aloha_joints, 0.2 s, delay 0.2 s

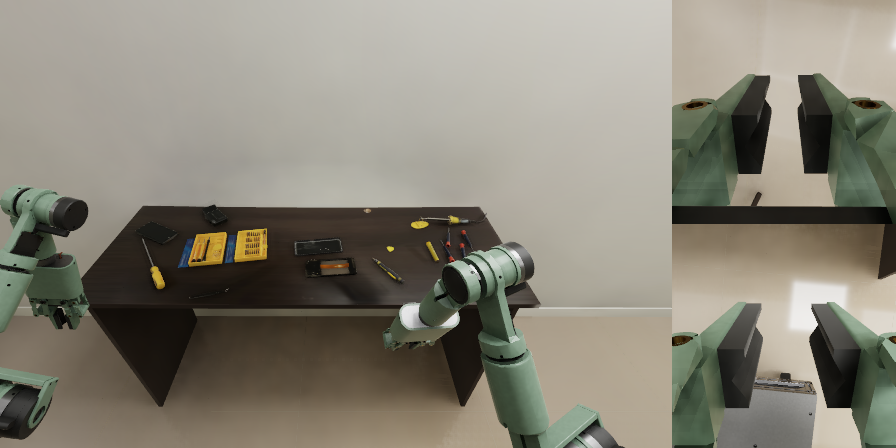R joints 127 -106 -95 -108 -8 123 17, 494 -148 113, 33 4 -94, 9 -100 -1, 25. L joints 52 75 -94 -88 -9 130 -15, 547 615 111, -4 23 -97, 14 -96 -23, 14. Torso joints 597. Base. Camera 100 2 737, 80 0 -61, 0 -100 1
[0.900, 1.311, -1.639, -1.539, -0.150, 2.268, -0.266, 0.19, 2.211, -1.848, -1.658, -1.887, -0.138, 2.147, 0.290, 0.33, 0.597, 0.000, 0.000, 0.000]

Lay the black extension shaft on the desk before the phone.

[0.900, 1.311, -1.639, -1.539, -0.150, 2.268, -0.266, 0.18, 2.211, -1.848, -1.657, -1.887, -0.138, 2.148, 0.290, 0.32, 0.597, 0.018, -0.008, 0.000]
